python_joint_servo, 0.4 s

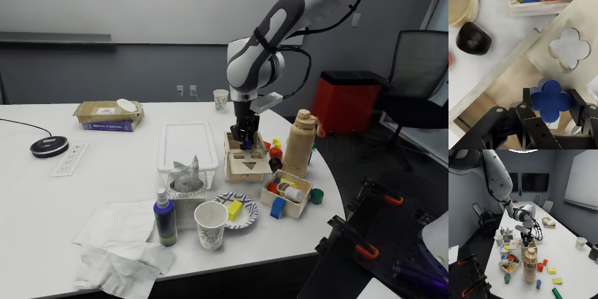R joints -7 43 2 -104 -4 137 -7, 589 -60 143, -19 -1 -98, -5 100 0, 44. Camera 160 535 605, 56 -62 -56, -72 -69 4
arm.servo_j([-0.126, 0.752, 0.034, -1.818, -0.072, 2.389, -0.116])
arm.gripper.move(0.044)

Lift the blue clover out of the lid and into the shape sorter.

arm.servo_j([-0.124, 0.778, 0.030, -1.746, -0.067, 2.301, -0.108])
arm.gripper.move(0.004)
